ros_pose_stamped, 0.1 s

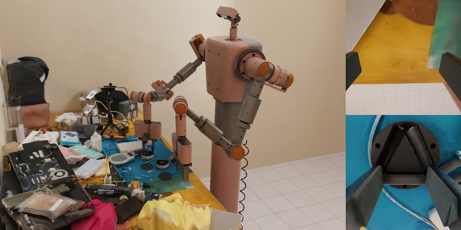R 466 -21 41, 0 1 -100, 81 -59 -1, 42. L 442 414 125, -3 1 -100, -4 -100 -1, 78. Camera 947 1674 881, -32 -88 -34, -94 34 0
right_pose: {position: {x: 0.4659, y: -0.0210, z: 0.0406}, orientation: {x: -0.891, y: -0.455, z: -0.003, w: 0.005}}
right_gripper: {position: 0.0420}
left_pose: {position: {x: 0.4421, y: 0.4143, z: 0.1251}, orientation: {x: -1.000, y: 0.018, z: 0.017, w: 0.004}}
left_gripper: {position: 0.0780}

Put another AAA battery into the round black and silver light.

right_gripper: {position: 0.0570}
left_pose: {position: {x: 0.4431, y: 0.4163, z: 0.1265}, orientation: {x: -1.000, y: 0.020, z: 0.016, w: 0.004}}
